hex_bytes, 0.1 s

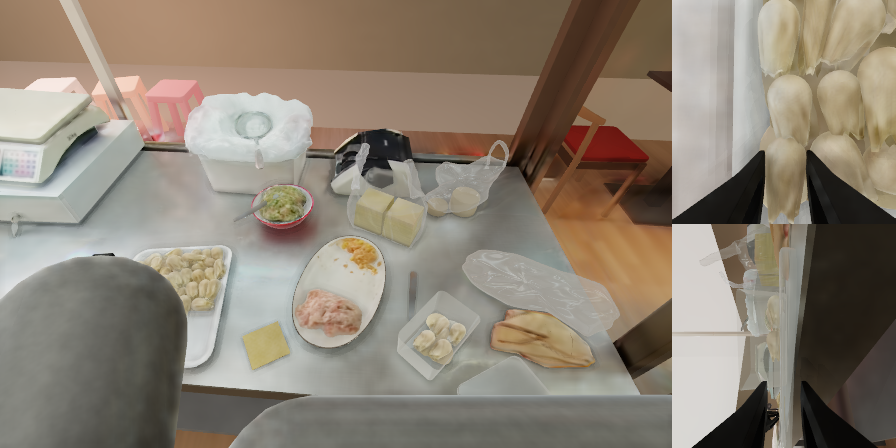R 346 675 160, -41 0 91, 0 100 -1, 21. L -476 654 378, -5 91 42, 99 1 11, 25. Base. Camera 681, 0 71 71, 100 0 0

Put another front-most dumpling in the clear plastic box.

800800800800800800C21800800800800800800D11800800800
